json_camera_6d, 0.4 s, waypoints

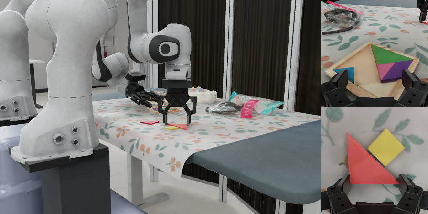R 58 52 1136, -1 98 19, -99 -3 10, 67. L -20 -13 1428, 74 47 -49, -61 15 -78, 77. Camera 280, 0 -98 -19
{"right": {"position": [0.058, 0.052, 1.136], "rotation": [-0.106, 0.189, -0.976, -0.994, -0.027, 0.103], "gripper": 0.067}, "left": {"position": [-0.020, -0.013, 1.428], "rotation": [0.293, -0.870, -0.397, -0.609, 0.151, -0.779], "gripper": 0.077}}

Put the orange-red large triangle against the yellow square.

{"right": {"position": [0.057, 0.053, 1.135], "rotation": [-0.105, 0.191, -0.976, -0.995, -0.023, 0.102], "gripper": 0.057}, "left": {"position": [-0.024, -0.001, 1.431], "rotation": [0.308, -0.857, -0.414, -0.617, 0.151, -0.772], "gripper": 0.077}}
